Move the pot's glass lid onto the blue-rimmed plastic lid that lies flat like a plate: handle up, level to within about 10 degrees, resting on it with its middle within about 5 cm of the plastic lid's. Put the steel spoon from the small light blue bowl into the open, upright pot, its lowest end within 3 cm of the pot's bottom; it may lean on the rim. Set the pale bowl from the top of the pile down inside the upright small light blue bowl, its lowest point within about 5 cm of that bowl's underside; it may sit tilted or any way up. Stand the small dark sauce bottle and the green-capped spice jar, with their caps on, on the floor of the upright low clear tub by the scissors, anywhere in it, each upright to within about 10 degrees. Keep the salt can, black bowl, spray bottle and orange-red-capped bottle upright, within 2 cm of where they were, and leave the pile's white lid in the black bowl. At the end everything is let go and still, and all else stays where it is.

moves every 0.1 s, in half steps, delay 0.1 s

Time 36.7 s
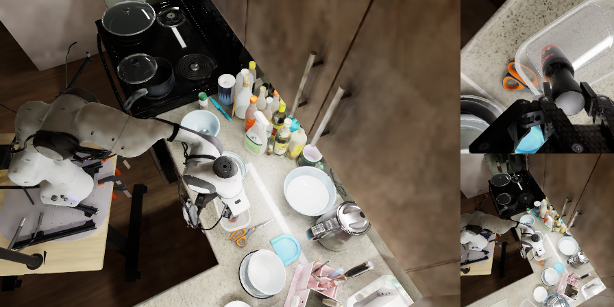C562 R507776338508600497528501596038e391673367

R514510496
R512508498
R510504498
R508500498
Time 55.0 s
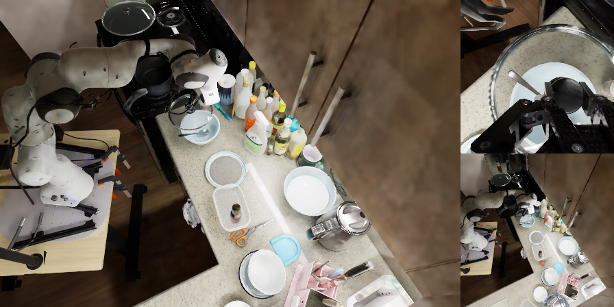C562 R461756441461591512529500596035e379665390

R560488432500512506490
R560488432500512506490
R562488434500512506490
R562492434500512506490
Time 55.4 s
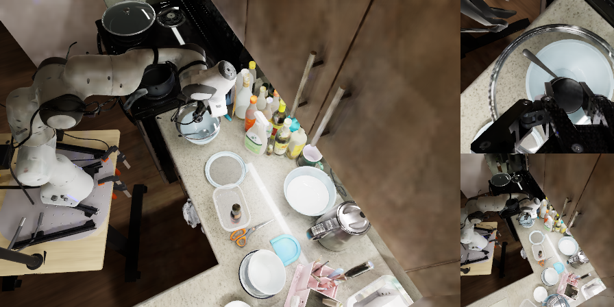C562 R470757430462591515536500593035e383667387

R562496434500512506490
R560504436500512506490
R560510436500512506490
R558518438502512506490
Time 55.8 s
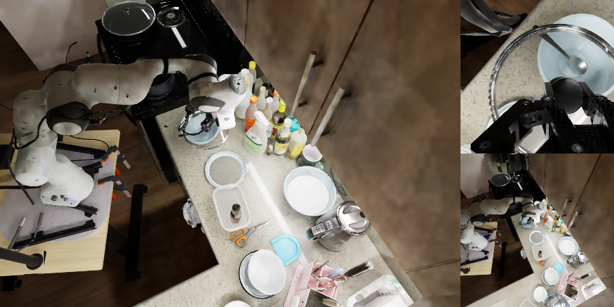C562 R479759419463591517543500590035e389671384

R558524440502514506490
R556532442502514504490
R554538444500512504490
R550542452500512504490
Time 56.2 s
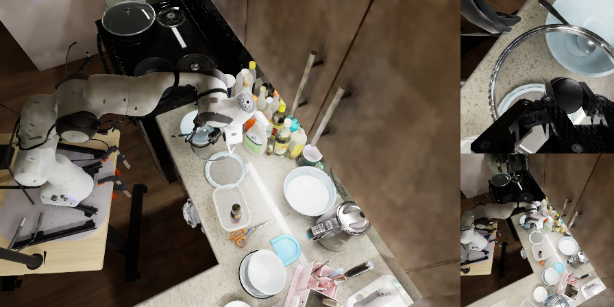C562 R485764410464591520549500587035e394676382

R548544458500512502490
R538530474500508502490
R536526480500506500490
R532522484500506500490
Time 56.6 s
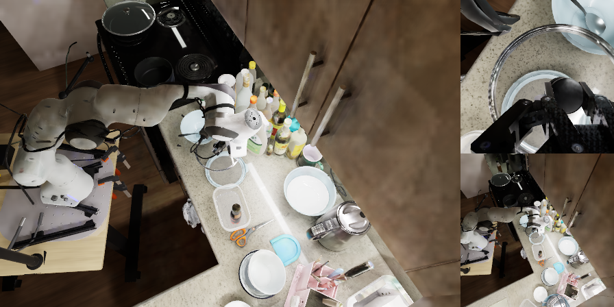C562 R490772403463590522553501585035e399682380

R528514490
R526514488500506500490
R526512488
R524510490
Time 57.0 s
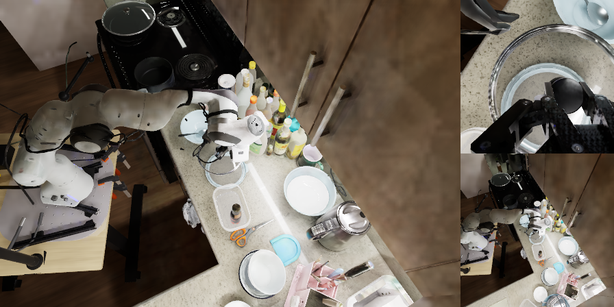C562 R493776401464590523555501583035e401685379

R522508490500504500490
R522508492500504498490
R520508492500504498490
R520506492498504500490
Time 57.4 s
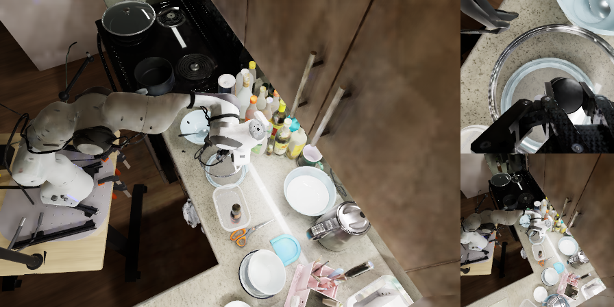C562 R494778400464590524556500583035e402687378

R518506492498504500490
R516502494
R514498498
R514494500
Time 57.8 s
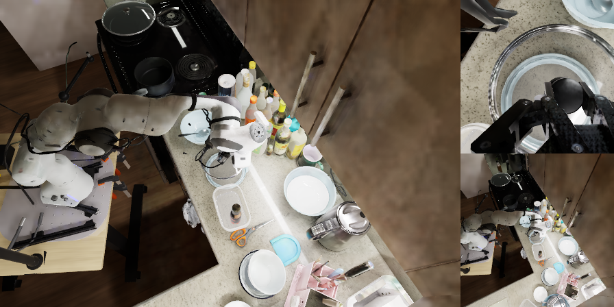C562 R495780399464590524557501582035e403688378

R512492500
R512492500
R512492500
R510494500
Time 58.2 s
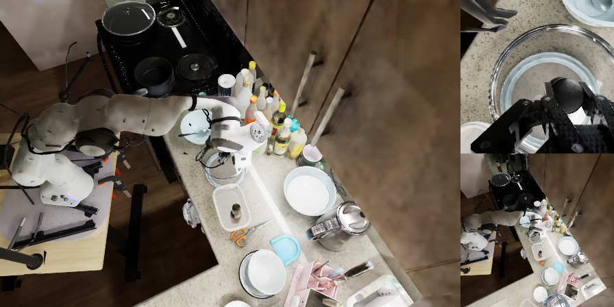C562 R496780399465591524557500582035e403688378

R504496500
hold
R494498502
R494498502
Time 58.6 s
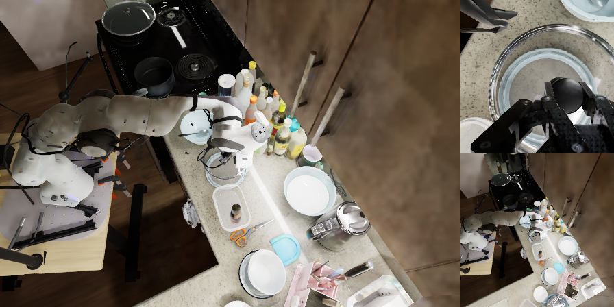C562 R497780399466591524558500581035e404689378

R494496502
R496498502
hold
hold
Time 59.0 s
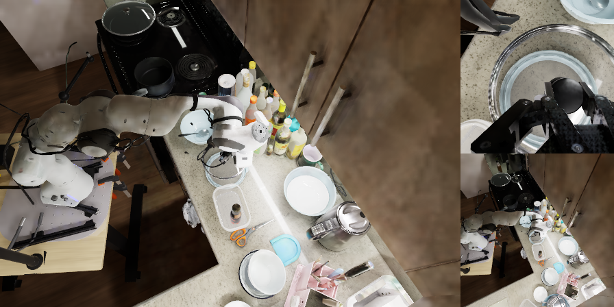C562 R497779399465591524558501582035e404689378

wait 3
R498518502
R496538504
R496556504
R498568504
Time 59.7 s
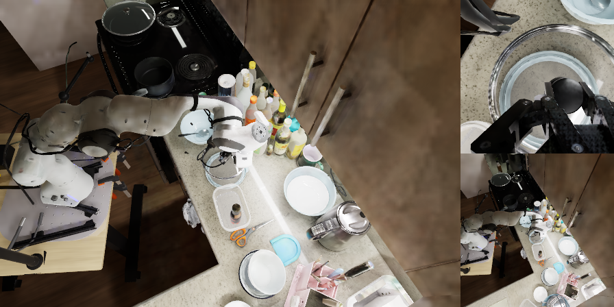C562 R496782399463590524558502582035e405691379

R502556502
R504552502
R504544500
R504534500502500494490
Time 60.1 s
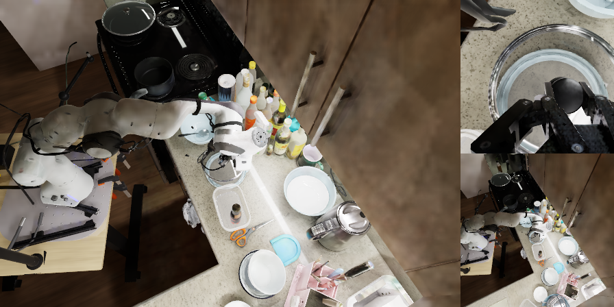C562 R496789400463590524558503581035e406693379

R502532500502500494490
R502530500502498494490
R502528498502498494490
R502528498502498494490
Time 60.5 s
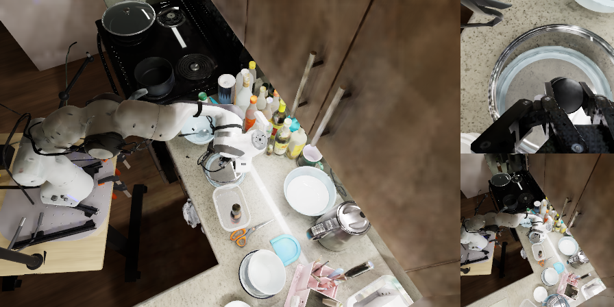C562 R496793400463590524559503581035e407694379

R502528500502498494490
R502526500502498494490
R502524500502496494490
R500524500502496494490
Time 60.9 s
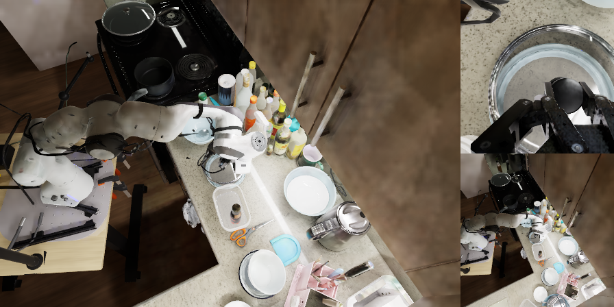C562 R496795400463590524559503581035e407695379

R500520500502496494490
R502516500502496494490
R502512500502496494490
R502510500502498494490
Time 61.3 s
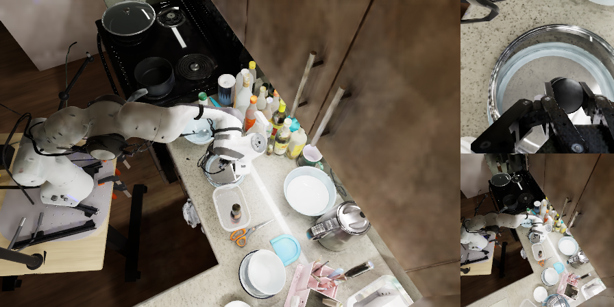C562 R496797400463590524559503581035e408696379

R502510500502498494490
R502510500502498494490
R498506498
R496502500
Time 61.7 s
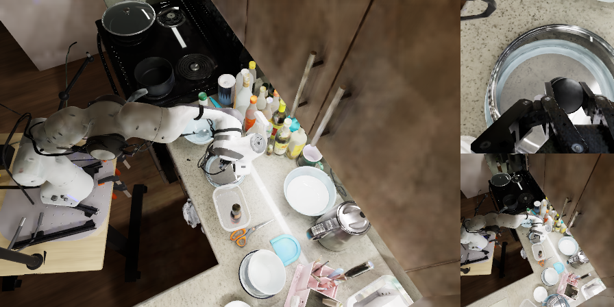C562 R497798400464590524559501581035e408696379

R494498500
R494498500
R496498500
R496500500
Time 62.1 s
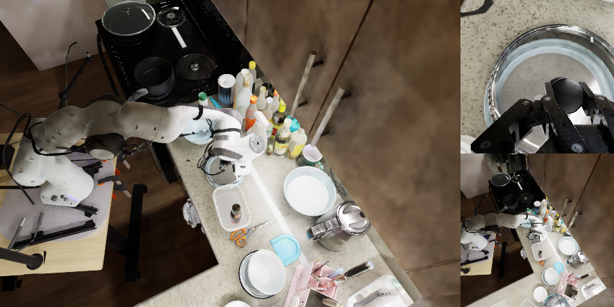C562 R496798400465591525558500581035e407695379

hold
hold
hold
hold
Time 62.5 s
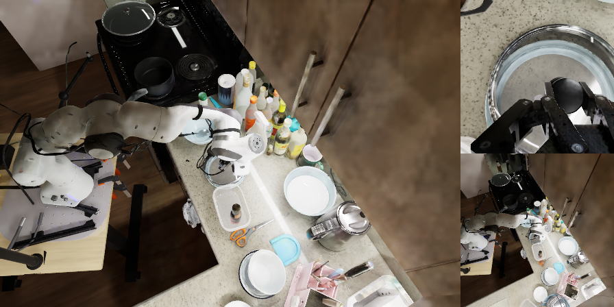C562 R496798399465590525558500581035e407695379

hold
R502498500500500500522
R502498500500500500522
R502498500500500500522
R502498500500500500514
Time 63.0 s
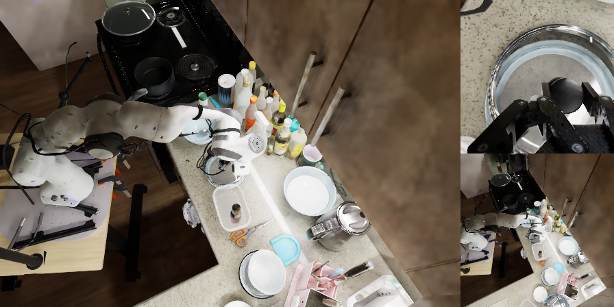C562 R496798399465591525558500581051e407694379

R508480494500500502505
R516460488
R520448486500488502500
R518440482498478504500
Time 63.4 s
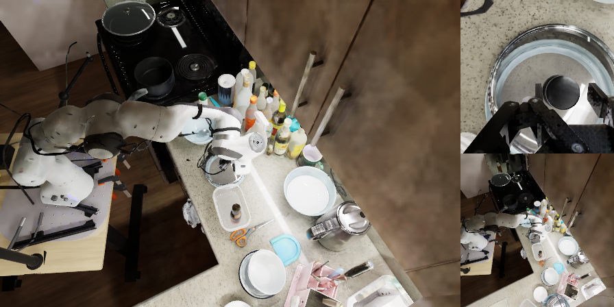C562 R498794399466591525558499582056e407694379

R504450494498464506500
R494466506496452506500
R478480530494448506500
R466488546494446506500
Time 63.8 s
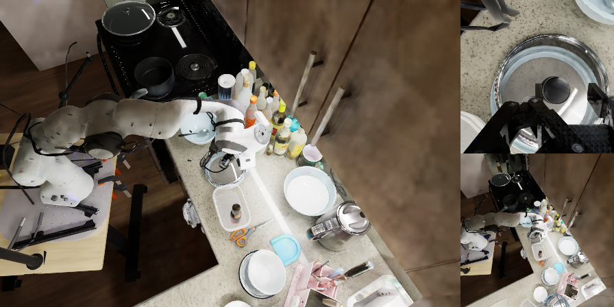C562 R496785400461590519541498591056e407694380

R456488558492450506500
R450482560492454506500
R444474556492454506500
R436468554492452506500
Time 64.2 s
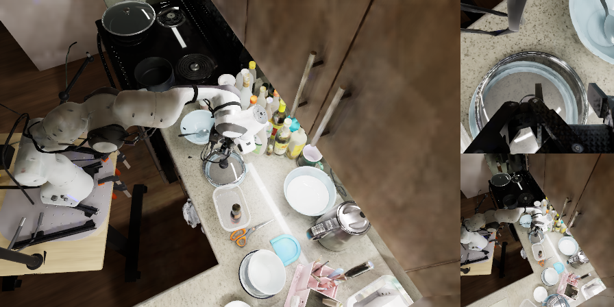C562 R490784412457590509518499598056e405693386

R432472550494448508500
R430474550492446508500
R430482548492444506500
R432490548492444506500
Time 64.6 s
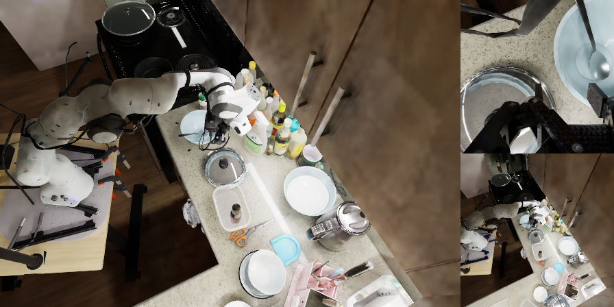C562 R483780422454589499496499600056e403690391

R434496544492444506500
R440500540492446506500
R456500520492460504500
R464502512494464504500
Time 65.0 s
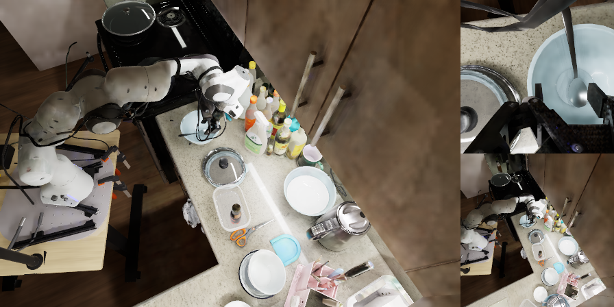C562 R473780433455588485467499594056e399687398

R470502508494468502500
R480502502494474502500
R482504504494476500500
R486504504494478500500
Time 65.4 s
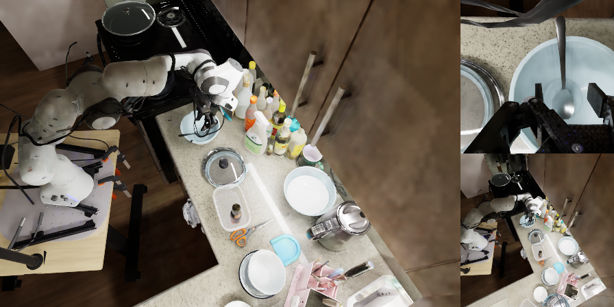C562 R468780436455587479454498589056e397686400

R488506502494480498500
R492506500494482498500
R494506500494484498500
R496506500494484496500
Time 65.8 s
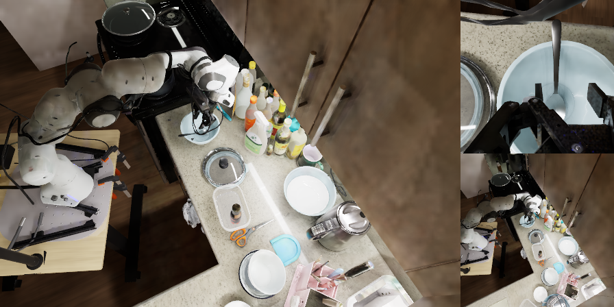C562 R466781438456586475447498585056e396685402

R498506502496484496500
R498508502496486496500
R500506498496488496500
R504504494494492496500
